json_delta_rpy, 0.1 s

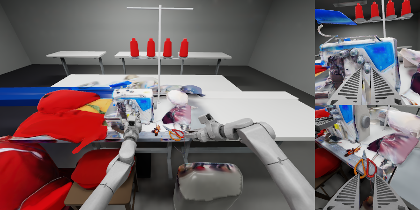R 604 -178 82, 60 44 -67, 59 -81 0, 38. L 741 156 139, 100 1 0, 1 -99 -10, 23. Base. Camera 48 24 651, 84 -2 -54, -1 -100 1

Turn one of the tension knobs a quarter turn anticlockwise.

{"right": {"grip": 0.33}, "left": {"position": {"x": 0.1, "y": -1.1, "z": 0.0}, "rotation": {"roll": -0.1, "pitch": 0.1, "yaw": -0.1}, "grip": 0.10}}
